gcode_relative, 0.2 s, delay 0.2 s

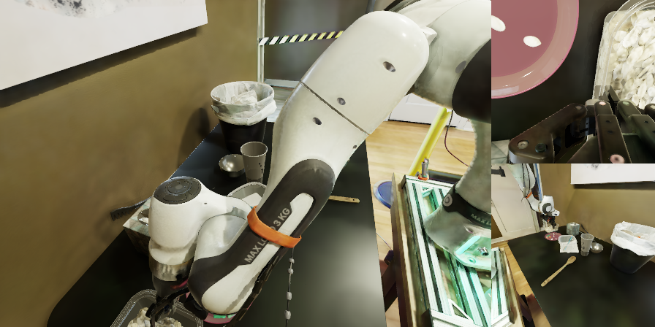R 608 423 71, 17 18 -97, -4 98 18, 5. Camera 344 561 650, 33 -73 -60, -92 -39 -4

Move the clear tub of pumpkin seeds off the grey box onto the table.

G91 G1 X0.0 Y-0.6 Z0.0 A0.1 B0.2 C0.0 S0.0
